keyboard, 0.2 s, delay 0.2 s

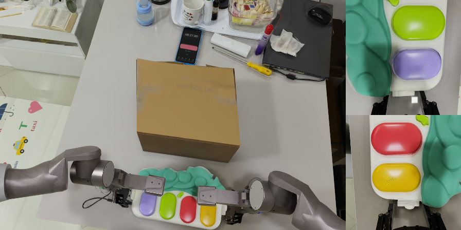R 168 901 80, -21 98 -2, 14 5 99, 52. L -133 902 126, 20 98 -8, -14 -5 -99, 52. Camera 927, 0 92 40, 100 0 0

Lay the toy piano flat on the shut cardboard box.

R> x4 L> x4
